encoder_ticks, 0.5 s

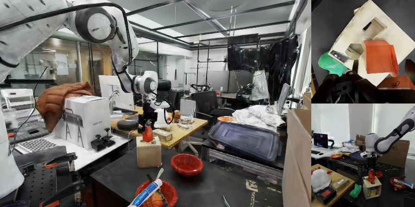R joints -10 48 29 -96 -30 131 -72, 625 174 213, -8 -2 -100, -97 -24 8, 73. Camera 173 -567 551, 56 81 -20, 82 -57 -1
1929,2598,2382,957,1711,3541,1226,73

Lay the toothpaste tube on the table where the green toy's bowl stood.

1902,2532,2406,925,1745,3514,1250,74
